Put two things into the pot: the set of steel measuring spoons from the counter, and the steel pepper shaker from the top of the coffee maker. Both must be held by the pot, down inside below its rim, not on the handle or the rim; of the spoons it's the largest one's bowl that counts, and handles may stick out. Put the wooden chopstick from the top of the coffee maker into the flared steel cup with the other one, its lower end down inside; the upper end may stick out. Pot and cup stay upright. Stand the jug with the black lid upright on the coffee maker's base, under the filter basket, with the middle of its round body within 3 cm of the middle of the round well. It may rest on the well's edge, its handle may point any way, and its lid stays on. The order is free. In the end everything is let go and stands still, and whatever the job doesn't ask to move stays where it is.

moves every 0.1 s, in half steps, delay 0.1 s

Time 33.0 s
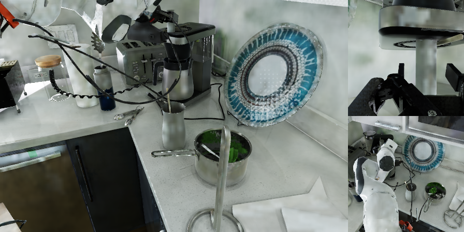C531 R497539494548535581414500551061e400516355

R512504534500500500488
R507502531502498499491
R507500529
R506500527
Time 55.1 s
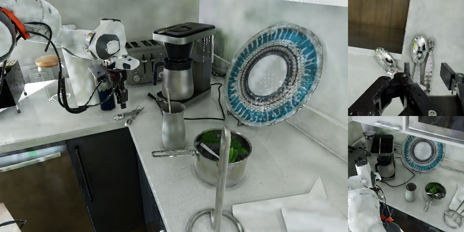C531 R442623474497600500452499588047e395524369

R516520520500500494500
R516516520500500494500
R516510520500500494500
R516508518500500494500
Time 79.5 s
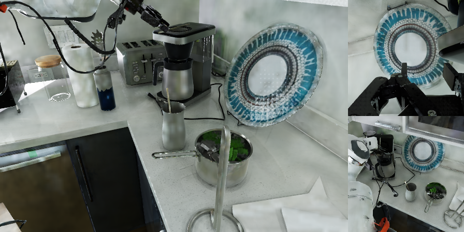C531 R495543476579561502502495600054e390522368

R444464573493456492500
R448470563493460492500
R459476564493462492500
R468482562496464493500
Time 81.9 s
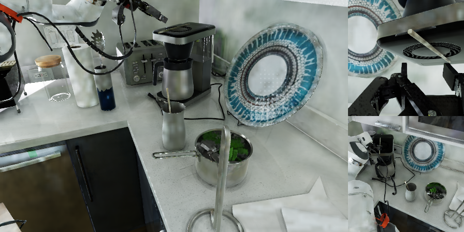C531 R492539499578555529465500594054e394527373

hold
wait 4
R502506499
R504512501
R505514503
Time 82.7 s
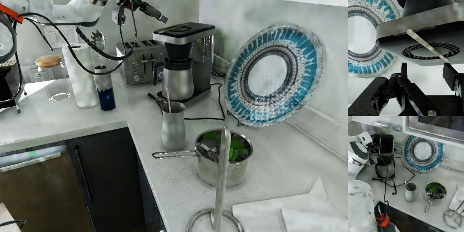C531 R492540500578555529465500594054e394528373

R506516505
R506516507
R506512507
R506512507
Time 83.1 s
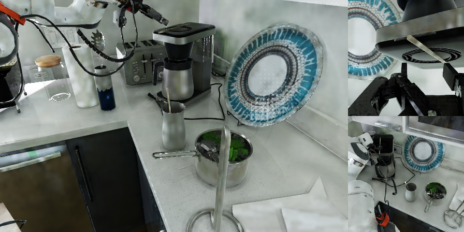C531 R492542500578556529465501594054e394528373

R506514507
R506512507
R506514505
R506514505
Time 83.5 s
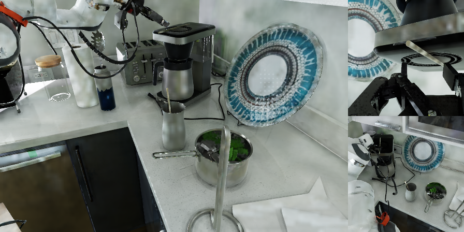C531 R493544501578556529464502593054e395529374

R503510503
R502512501
R501514502
R500516500
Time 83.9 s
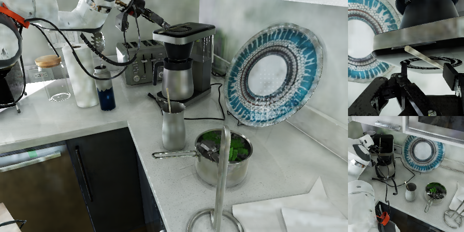C531 R494546501578556529464502593054e395530375

R499520498
R501522496
R500522494
R502522493
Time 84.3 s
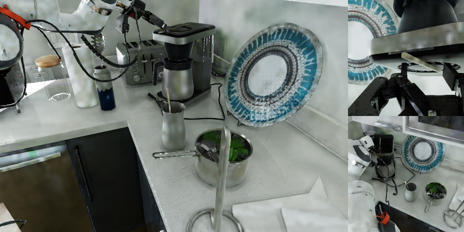C531 R493548502577556529463502593054e395530375

R500500500500500500500
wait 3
R500500500
hold
R500500500500500500460
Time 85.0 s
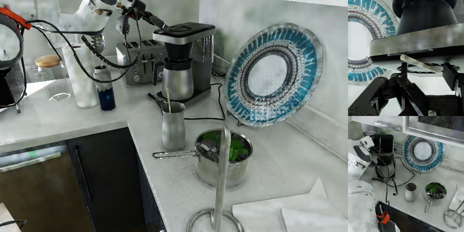C531 R494548502577556530463501593054e395530375

R499500498500500500460
R499500498500500500460
R499500498500500500460
R499502498500500500466
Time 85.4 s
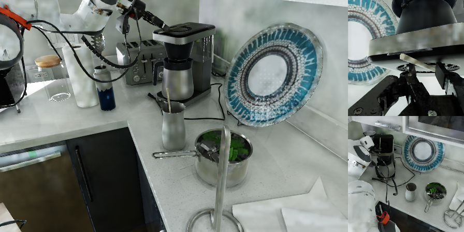C531 R494548503577556530463501593029e395530375

R499502498500500500475
R499502498500500500484
R499502498500500500493
R499502498500500500495
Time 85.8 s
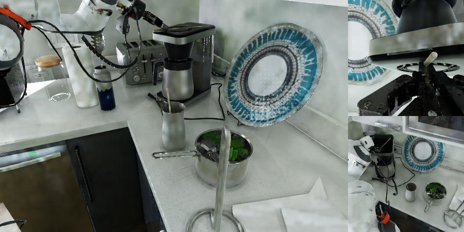C531 R494548503577556530463501593005e395530375

R499502498500500500495
R499502498500500500495
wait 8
R489476493
R478452488501502502495
R474442470509512510495
R475436451516522518495
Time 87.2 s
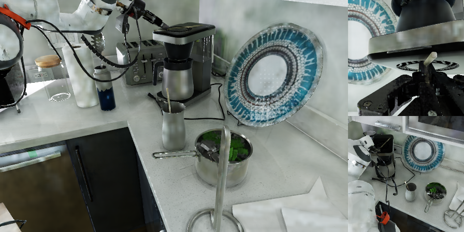C531 R493546502577556531463500593005e395530374

R482448439522530525495
R485462434526536530495
R488476433527538534495
R490484432529538533495
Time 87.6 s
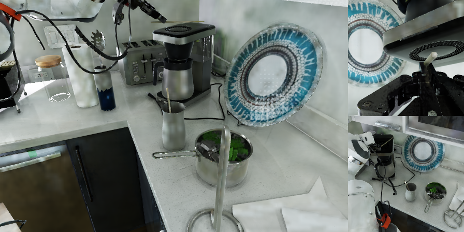C531 R492539495575561527476487596005e394526371

R494486431529538533495
R494486429529538533495
R492488425527540536495
R492488423527540536495
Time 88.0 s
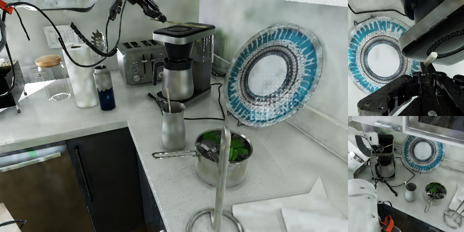C531 R492537486570568523496472596005e394522367

R491488421526540538495
R491490419526538538495
R493492419524538539495
R492494417524538539495
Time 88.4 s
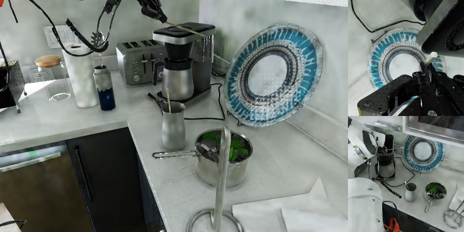C531 R493536476561577520519461590005e394519362

R492496415522538539495
R492498415520538540495
R491500413521538542495
R491500413521538542495
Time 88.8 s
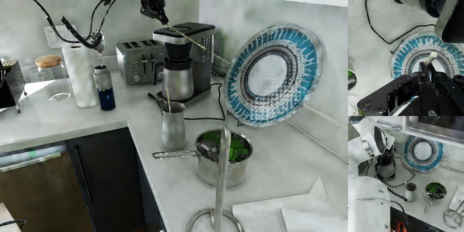C531 R494536464549585519542458580005e395515357

R493500412521538542495
R491498413519538542495
R490496415521538542495
R489494420521538542495
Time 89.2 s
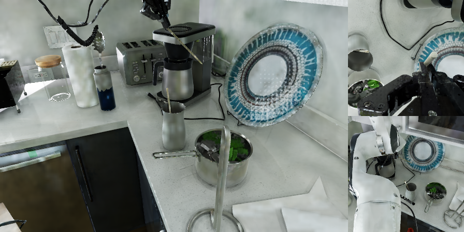C531 R495537451535591519564461567005e396513351

R487492422520538540495
R488490424522538539495
R487486427522538539495
R487486429524538539495
